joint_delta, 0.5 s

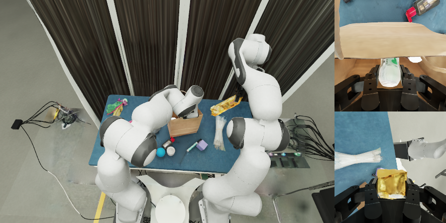R joints -15 20 8 -73 -1 60 51, 503 -319 409, -54 10 -84, -81 19 55, 41. L joints -28 8 -5 -123 19 134 74, 504 -36 206, 19 14 -97, -26 96 8, 34. Camera -133 36 1229, 53 3 -85, 7 -100 1

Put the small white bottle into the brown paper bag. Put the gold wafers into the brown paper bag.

R500500500500500500500460 L505594503528503549484466
